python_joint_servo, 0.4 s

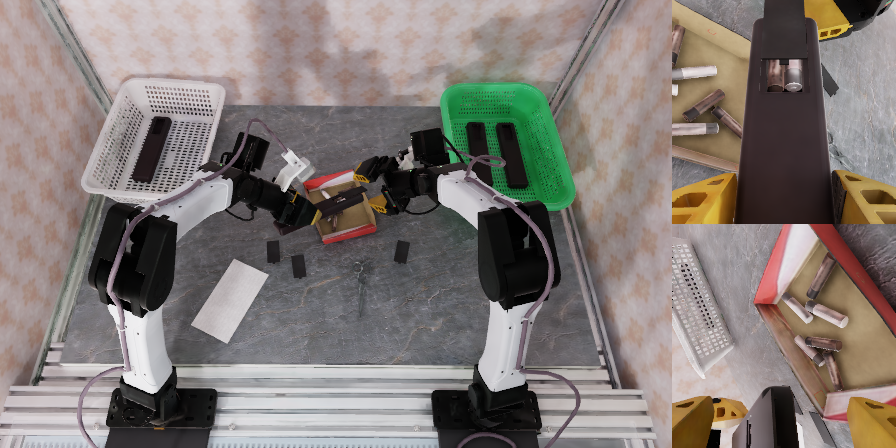R joints 14 115 78 -17 -41 58, 442 -81 101, 27 74 -61, -38 -50 -78, 64. L joints -17 113 79 -28 46 14, 379 29 111, 5 -78 -62, -73 -45 51, 47. Camera -140 -20 981, 49 0 -87, 1 -100 0
right.servo_j([0.240, 2.005, 1.367, -0.302, -0.714, 1.016])
right.gripper.move(0.064)
left.servo_j([-0.292, 1.978, 1.384, -0.480, 0.798, 0.243])
left.gripper.move(0.047)

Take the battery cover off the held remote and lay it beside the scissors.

right.servo_j([0.240, 1.992, 1.358, -0.301, -0.716, 1.018])
left.servo_j([-0.292, 1.978, 1.384, -0.480, 0.798, 0.245])
left.gripper.move(0.001)
